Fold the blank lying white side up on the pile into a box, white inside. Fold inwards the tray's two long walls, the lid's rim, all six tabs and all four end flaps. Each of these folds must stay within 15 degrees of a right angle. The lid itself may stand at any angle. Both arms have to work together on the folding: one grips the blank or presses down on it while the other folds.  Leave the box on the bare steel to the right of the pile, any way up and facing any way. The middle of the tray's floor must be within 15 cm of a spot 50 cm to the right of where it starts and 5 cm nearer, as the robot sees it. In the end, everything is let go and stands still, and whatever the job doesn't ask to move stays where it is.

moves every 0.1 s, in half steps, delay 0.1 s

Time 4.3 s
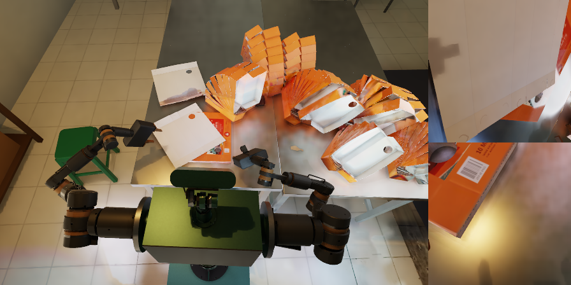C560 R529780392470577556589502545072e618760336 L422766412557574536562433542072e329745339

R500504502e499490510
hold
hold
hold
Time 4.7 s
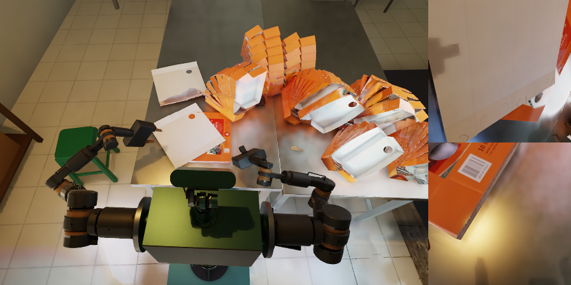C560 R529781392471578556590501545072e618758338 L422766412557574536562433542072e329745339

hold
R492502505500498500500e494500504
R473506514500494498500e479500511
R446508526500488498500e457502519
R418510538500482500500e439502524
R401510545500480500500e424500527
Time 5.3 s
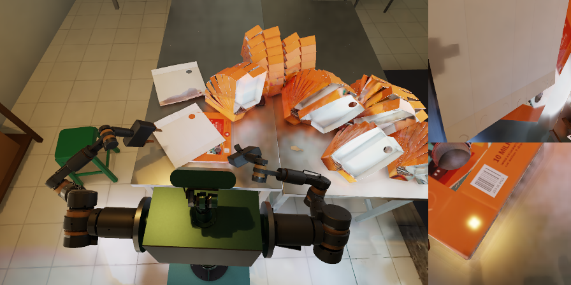C560 R518784398467578553586501552072e610758342 L422766412557574536562433542072e329745339

R385508546500476500500e410496528
R373506543500474502500e402492527
R372504541502476502500e399488523
R370500533502474502500e397484517
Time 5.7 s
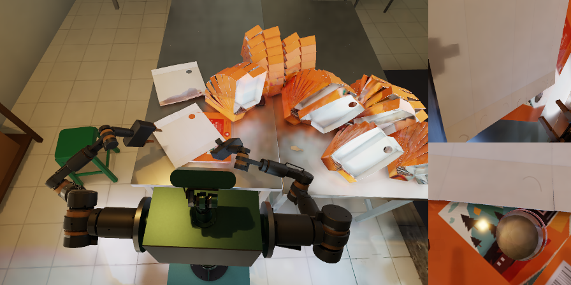C560 R492786407458578546574500567072e591756347 L422766412557574536562433542072e329745339

R369496525502474504500e397480511
R379494516504478504500e404478506
R396494509504482502500e416478502
R416494504502484502500e432480499
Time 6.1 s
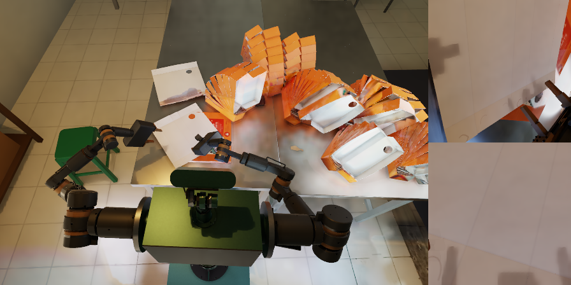C560 R467785412449576540561500579072e572753349 L422766412557574536562433542072e329745339

R438494500502488502500e450486497
R462496501502494502500e470492496
R484498499e488496499
hold
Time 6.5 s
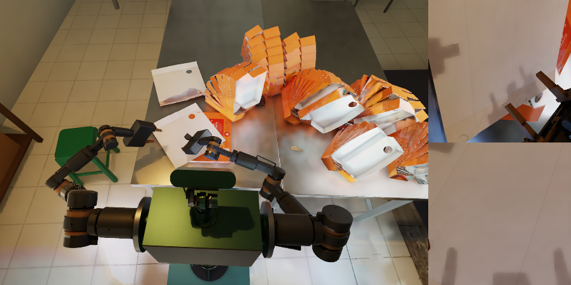C560 R458784412445575538557500582072e563750348 L422766412557574536562433542072e329746339

hold
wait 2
L502524504502500496500e501516484
L503578508505502490500e501546448
L494620502507500485500e498564418
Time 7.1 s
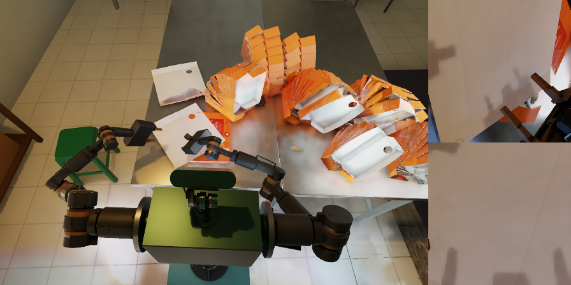C560 R458784412445575538557500582072e563750348 L422771414560571538559429538072e329749335

L489606493505498490500e497550426
L491552491e498522464
L498512494
hold
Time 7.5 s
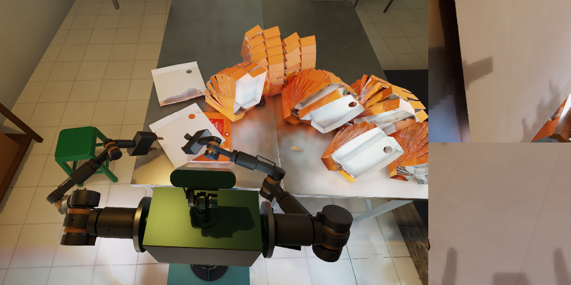C560 R458784412445575538557500582072e563750348 L420786413562568540556426538072e328756325

hold
hold
R500512504500500500460 L500506504500500500464
R500522506500500500460 L501512508500502500464
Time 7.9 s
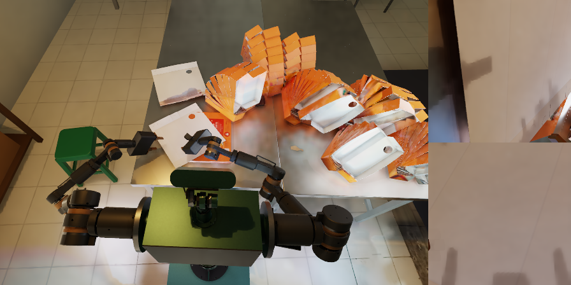C560 R458784413445574538557500582062e564750349 L421786413562567540556426537063e329756325

R502526504500500500460e513490511 L503518508500502500473
R500526500500500500460e517486515 L504520504500500500485
R504526502500500498469 L504522500500500500495
R504524502500500498480 L502522500
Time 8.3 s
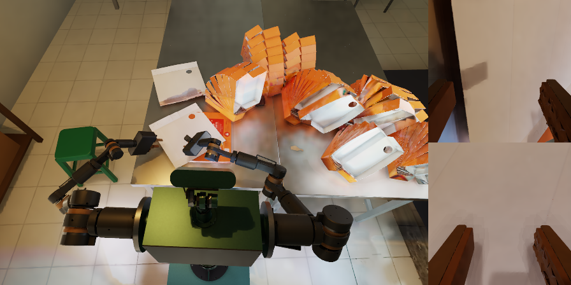C560 R457789412445574538556500583017e565749350 L421789415563567540556426536038e330757325

R502522502500500500492 L502520502
R500520500e511492509 L504518502
R504518498e513488513 L506512504
R510518501 L508508503
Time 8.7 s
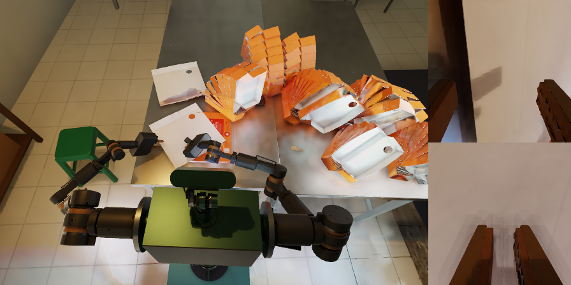C560 R457794413445574538556500583009e566749350 L422793415563567540556426537037e331758325

R508516499 L511502507
R506514498 L515500509
R506510498 L517498511
R504506500e507486512 L517498511
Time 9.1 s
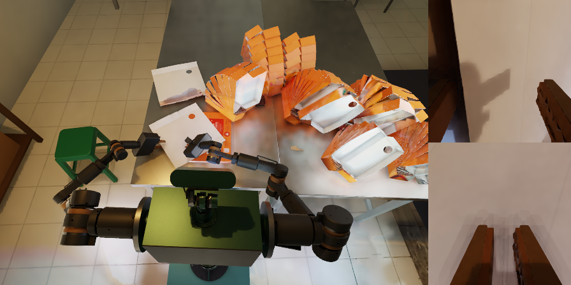C560 R457794413443573539556500583009e568749351 L425794417563567540556426536037e334759327

R502506500e507484514 L513490507496500504500
R504506500 L508480503493500511500
R504506500 L506476506491500517500
R504506500 L506476506487500521500
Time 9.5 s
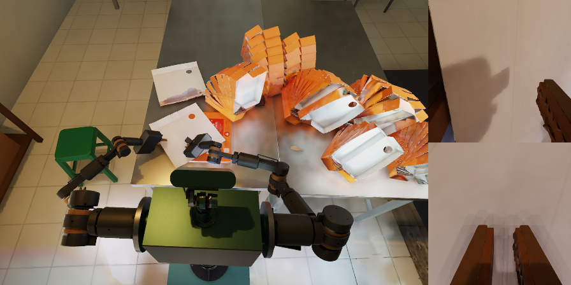C560 R457794413443573538556500583009e568747352 L426792417557574536562433541037e337757335

R504506498 L509478507484500525500
R504506500 L511478511484500527500
R502506500 L515478513484502529500
R504506498 L517480513482502529500
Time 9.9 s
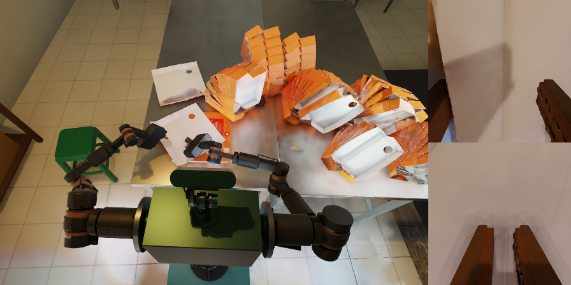C560 R457794413443573538556500583009e569747352 L428788418539589524574454549037e346749351

R504506498 L519482515482500529500
R502506500e502492506 L519486513482500529500
R504506500e502492506 L515492511482502529500
R504506500 L515492511484502529500
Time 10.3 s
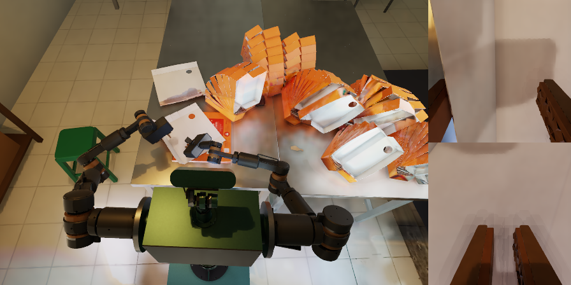C560 R457794413443573538556500583009e569746353 L430787420518598510582480553037e361740365

R504506500 L515494509484500527500e591478538
R504506500 L515496507484500527500e596486530
R498496500 L510506501491500513500
R494488502 L500510498
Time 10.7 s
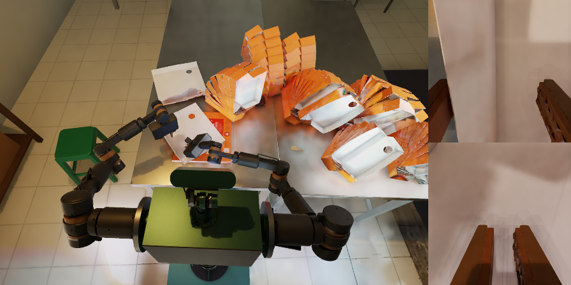C560 R457794413443573538556500583009e569746353 L433786422500600500584500554037e375736372

R496490502 L492512495
R498486500 L496514496e509524489
R500484500 L498516498e513528489
R500484500 L502518496
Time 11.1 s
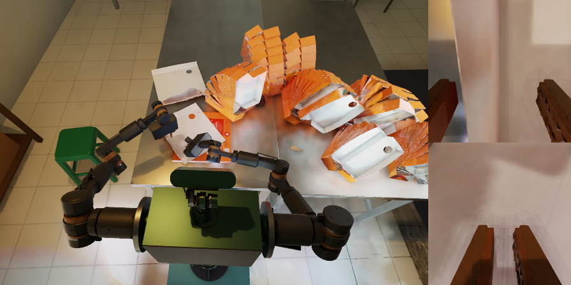C560 R458793413445574538556500583009e568745354 L431789421500600500584500555037e376738371

R500490500 L498512498
R502490500500500500540 L498508498500500500489
R504488500500500500540 L500506500500500500489
R504488500500500500540 L500508500500500500495e512512495
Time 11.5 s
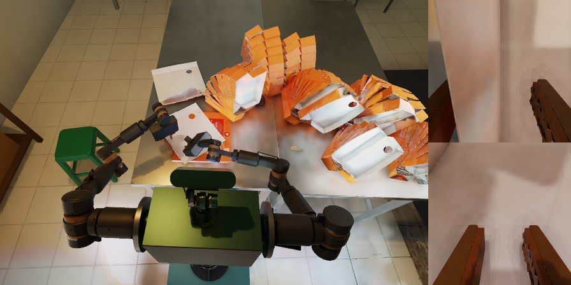C560 R458790412445574538556500583029e568744354 L431790421500600500584500555028e377741370

R502490498500500500540 L500508500e512514493
R502490498500500500531 L502508498
R502492500500500500519 L500504498
R502494500500500500508e498510494 L500504498
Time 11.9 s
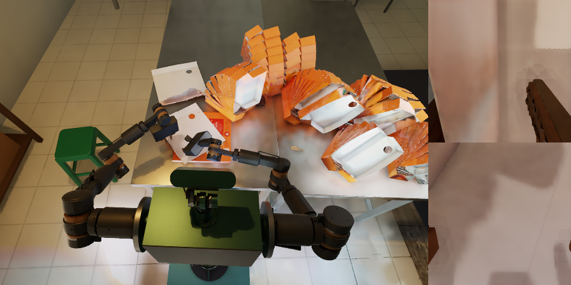C560 R458788412445574538556500583071e569743355 L431792421500600500584499554027e377742369

R502496500e497510492 L500504500500500500487
R502496496 L500502500498500500487
R504494498 L500502500500500502494
R502494500
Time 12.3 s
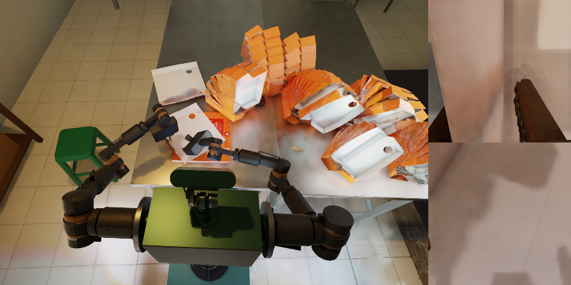C560 R458787412445574538556500583071e569744354 L431793421500600500584500555016e378742369

R502496500
R502496500
R502496500
R502496500 L500502500e508508495
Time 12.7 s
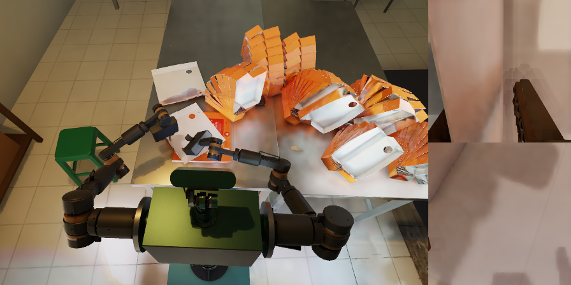C560 R459786411445574537556500583071e569744355 L431792421500600500584500555015e378743369

R502496500 Le508508495
R502496500 L502504498
R502496498
R502496498e498508494
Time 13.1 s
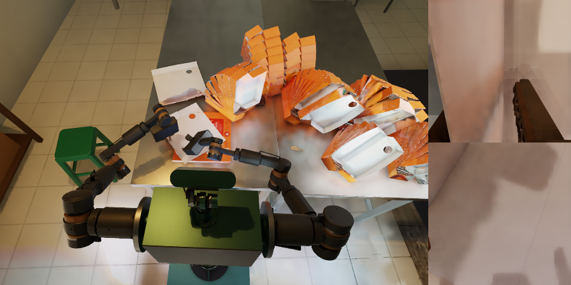C560 R459785411445574537556500583071e570744355 L431793421499600500584500555015e378743369

R502496500e496508494
R502498500 L500502500
L500502500500500500485
L500500500500500500485
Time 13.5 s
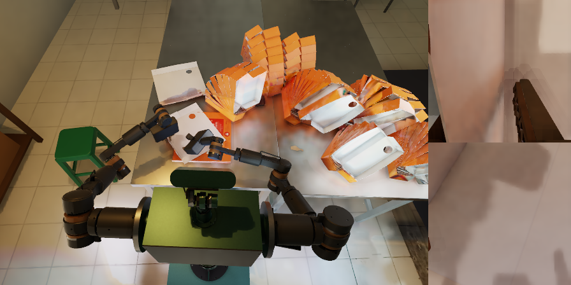C560 R460784412445574538557500582071e570744354 L431793421500600500584500555006e379743369

L500500500500500500494
hold
hold
hold
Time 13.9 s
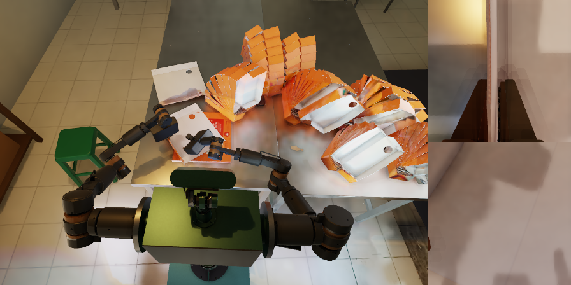C560 R460784412445574538557500582071e570744354 L431793421500600500584500555001e379744369

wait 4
R502496494498502498500e498500500
R503486480496504498500e496498500
R501474460494508496500e494498500
R506464445492514495500e488494501
R512450437492518495500e486494501
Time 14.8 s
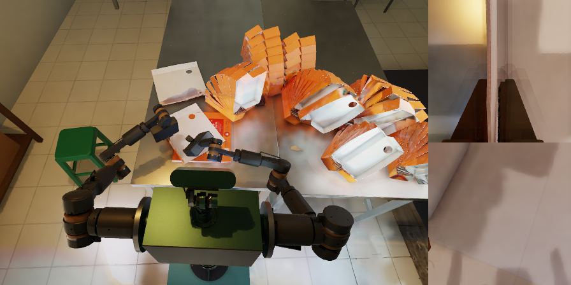C560 R461780404450578538562502578071e568744354 L431793421500600500584500555001e379744369

R522442438494520494500e484494499
R530438440496524496500e484494499
R534438444498526498500e484494499
R539440451500524498500e484494499
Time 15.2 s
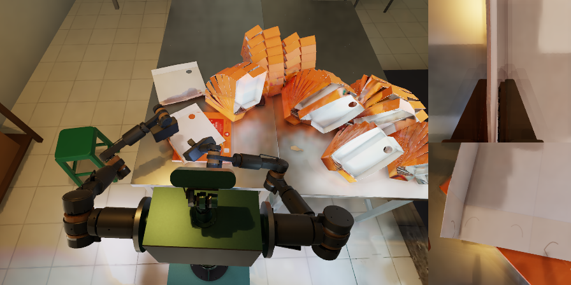C560 R468767391461582543576502565071e565743354 L431793421500600500584500555001e379744369

R537446461500522500500e488494499
R528458472500518502500e492496501
R517476485500510502500e496498500
R506492494e500500500
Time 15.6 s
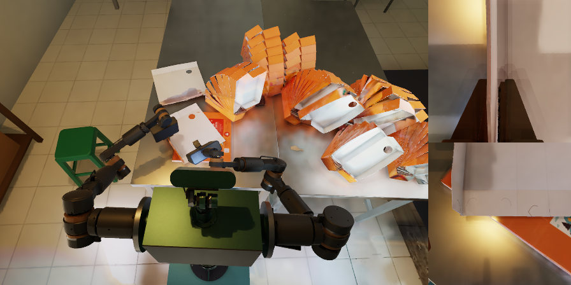C560 R475758385467581548584502555071e563742354 L431793421500600500584500555001e379744369

hold
hold
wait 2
L500494500
L500486500
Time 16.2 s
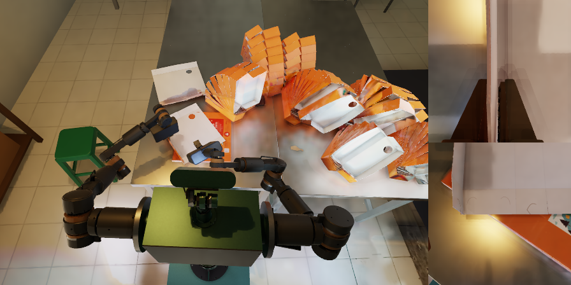C560 R475758385467581548584502554071e563742354 L431793421499600500584500555001e379744369

L501486490498500498499
L505492480496500496499
L505494478496500496499
L503496486
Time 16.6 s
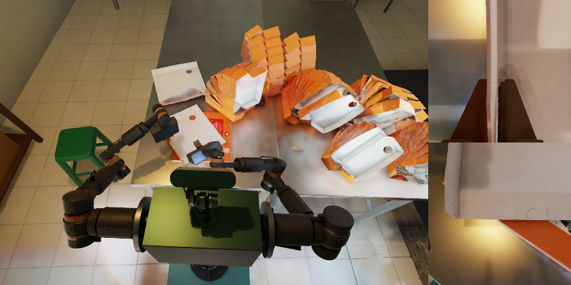C560 R475758385467581548584502554071e563742354 L432790418502600498584500554001e378744368

L503498488496500498499
L503496484
L503496484498500498499
L503498484496500498499
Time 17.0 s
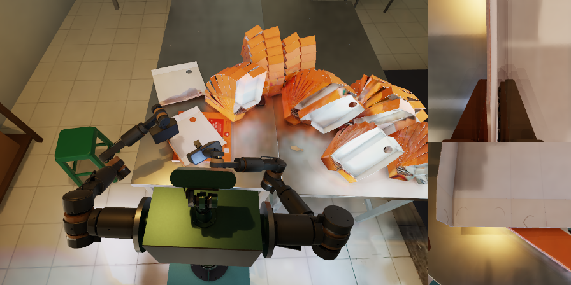C560 R475758385467581548584502554071e563742354 L433790415503600496584500554001e378745368

L503498484
L503496486498500498499
L503498488
L501498490498500498499
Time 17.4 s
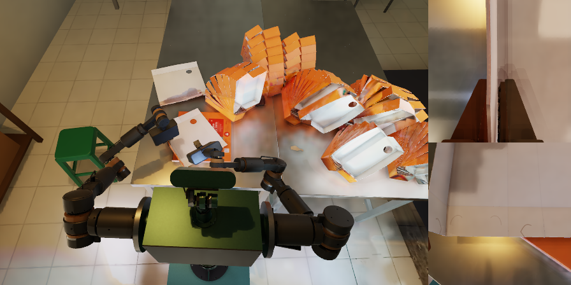C560 R475758385467581548584502554071e563742354 L433789412504600494584500554001e378746367

L501498492
L502498494
L502498494498500498499
L502498494
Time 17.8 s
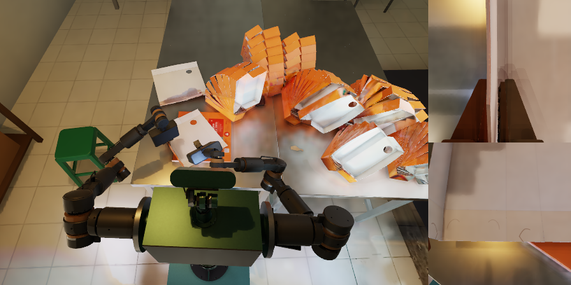C560 R475758385467581548584502554071e563742354 L434789410505600492584500554001e377746367

L500500494
L502498494
L502498494
L502498494498500498499
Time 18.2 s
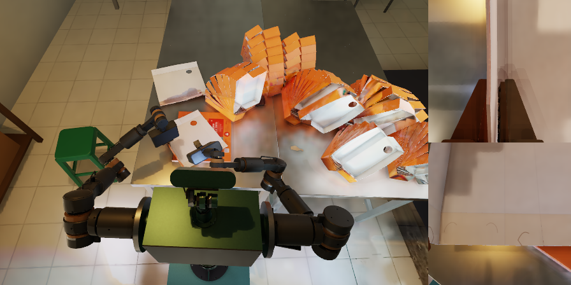C560 R475758385467581548584502554071e563742354 L434788409505600492584500554001e377747366

L502500494
L500500494
L500498494
L502498494498500500499
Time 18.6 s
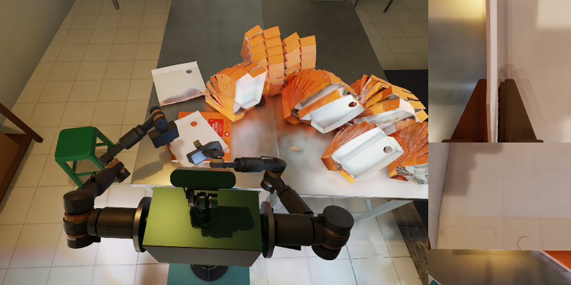C560 R475758385467581548584502554071e563742354 L434788407506599491584500554001e377747366

L502498494
L502498494
L502500496
hold
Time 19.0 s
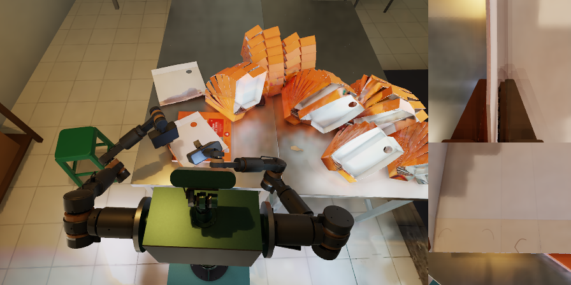C560 R475758385467581548584502554071e562743353 L434788406506599490584500554001e377747366

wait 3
R480536473e487518485
R440600420496502498500e461548453
R435608402494502498500e454550445
R468552446e478524471
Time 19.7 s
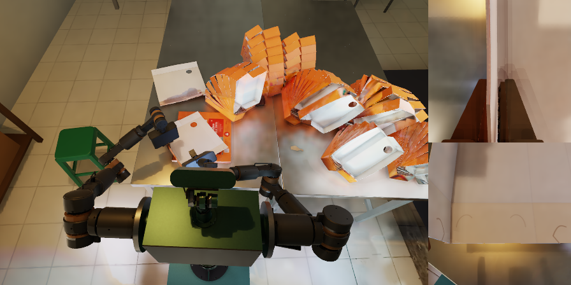C560 R465773372468582547585503553071e559747349 L434788406506599490584500554001e377747366

R493512488
hold
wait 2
R499506510
R497512520
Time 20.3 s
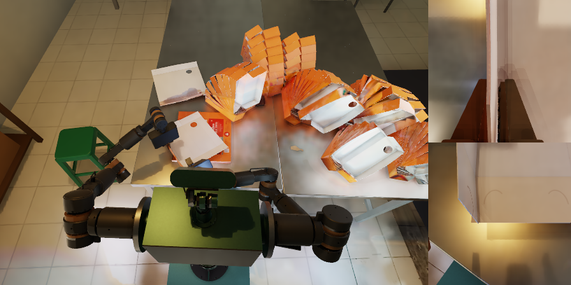C560 R464775371467582546585504553071e556750345 L434788406506599490584500554001e377747366

R496514524e495516484
R496512524e493522478
R495512516
R507506516
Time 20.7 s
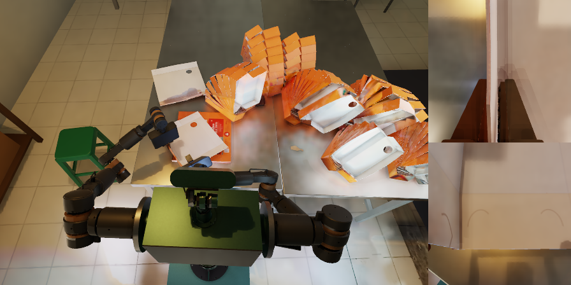C560 R464777376468582547585503552071e557752344 L434788406506599490584500554001e377747366

R517502519
R520502523e509516489
R511502513e499518482
R507504512
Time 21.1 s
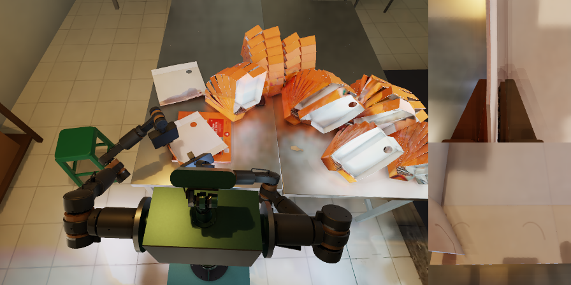C560 R467777380468582547585504552071e559754343 L434788406506599490584500555001e377747366

R509502521
R505502518
R503502516
R503502518e495508490
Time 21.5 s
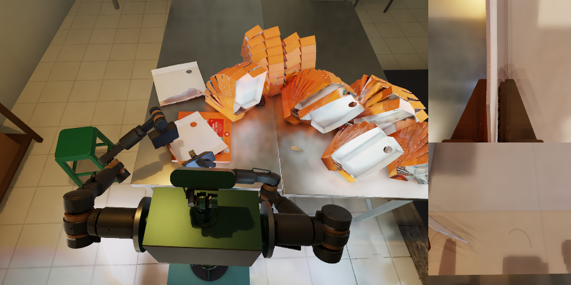C560 R468778383468582546585504553071e559755343 L434788406506599490584500555001e377747366

R503502518e493510486
R501504514
R508502499
R517500485
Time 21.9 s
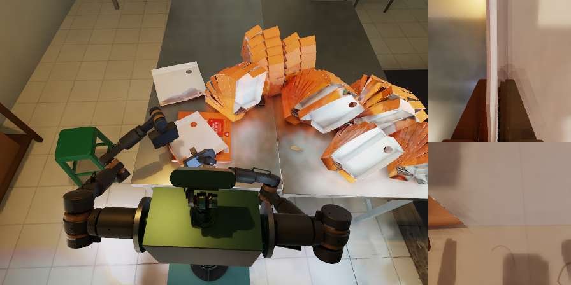C560 R468778386467582547585504553071e560756342 L434788406506599490584500555001e377747366

R519500479
R513500485
R509506485e503516484
R511512481e505520482
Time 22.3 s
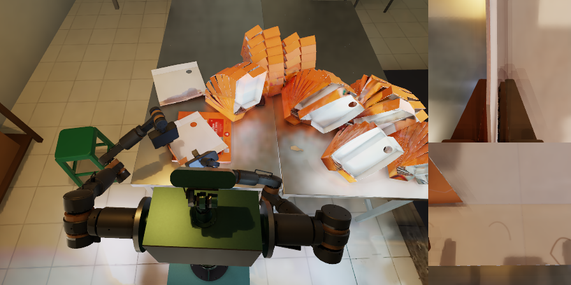C560 R472779382468582547585504553071e562759340 L434788406506599490584500555001e377747366

R512514477
R513514479
R509512485
R505516490
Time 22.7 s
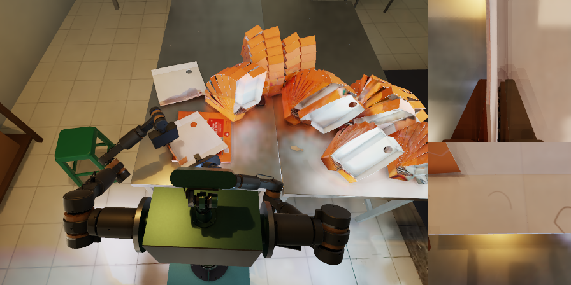C560 R474781378467582547585503553071e564762337 L434788406506599490584500555001e377747366

R503524492
R505528492
R505528492
R504524494
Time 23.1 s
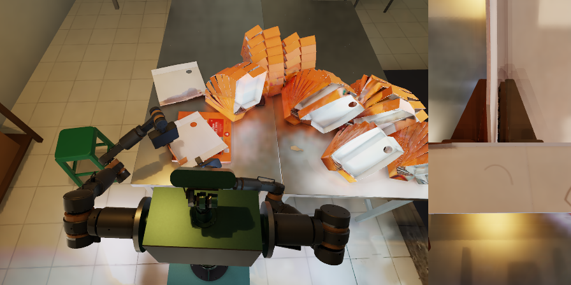C560 R475787377468582547585503553071e565764335 L434788406506599490584500555001e377747366

R497512508
R489504519
R487500521
R489488517
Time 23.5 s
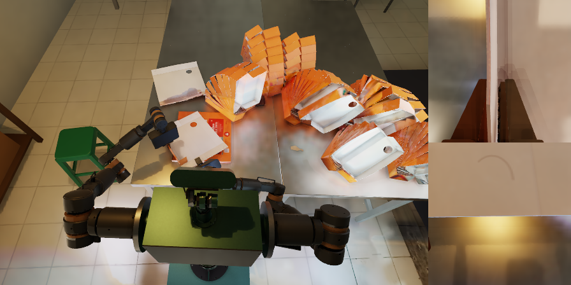C560 R474789379468583546585503553071e565764335 L434788406506599490584500555001e377747366

R493478511
R495472508
R497476508
R493478513
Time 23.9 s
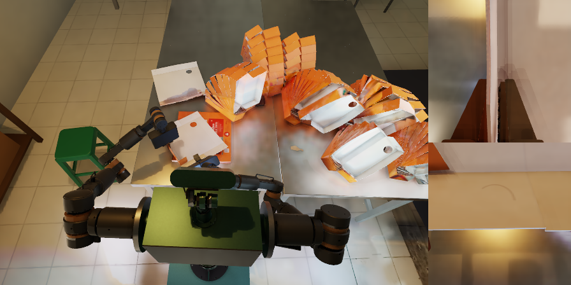C560 R472784381468582547585504552071e563761338 L434788406506599490584500555001e377747366

R489480517
R489480519
R493486515
R491490517
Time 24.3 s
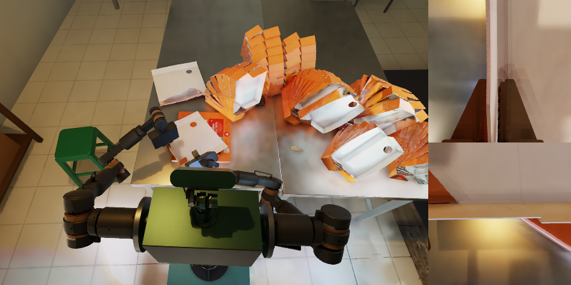C560 R471780385468582547585504552071e561758340 L434788406506599490584500555001e377747366

R487494521
R487496519
R507496510
R522496505
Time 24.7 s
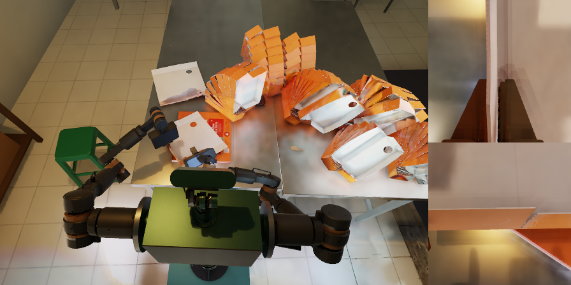C560 R469779388467582547585504553071e560757341 L434788406506599490584500555001e377747366

R526498502e513514491
R528500502e513516489
R526500500
R528498502
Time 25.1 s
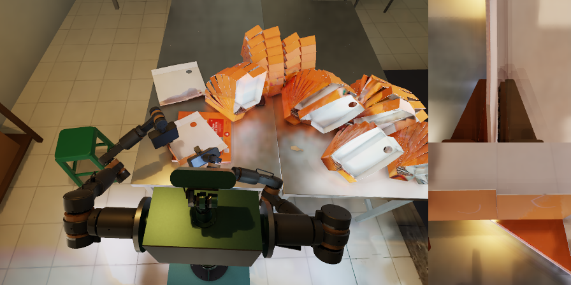C560 R475778388468582547585504553071e563759340 L434788406506599490584500555001e377747366

R522498503
R522502503
R526504500
R528504500
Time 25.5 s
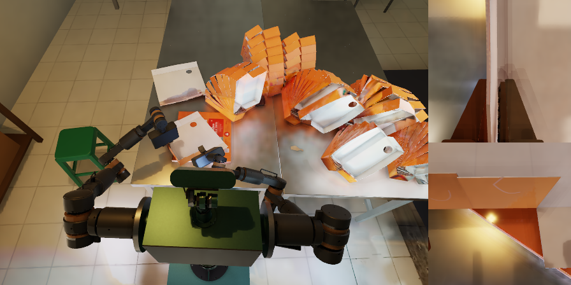C560 R480778389468582547585504553071e567760340 L434788406506599490584500555001e377747366

R528504500
R528506500
R528506502
R524504500
